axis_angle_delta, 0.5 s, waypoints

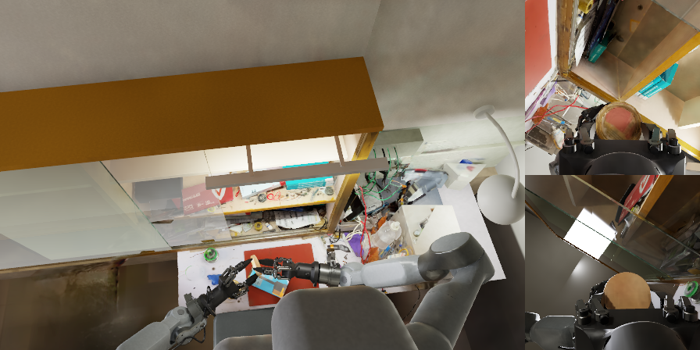R 326 61 194, 18 98 1, 55 -9 -83, 66. L 322 70 193, 56 -83 6, 42 35 84, 66. Camera 33 42 1423, 44 -1 -90, -6 -100 -2

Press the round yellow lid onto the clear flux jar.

right position: 0.0 0.0 0.0; rotation: 0.73 -0.18 0.66 0.1; gripper: 5.6
left position: 0.0 0.0 -0.1; rotation: -0.22 -0.05 -0.97 0.4; gripper: 8.4
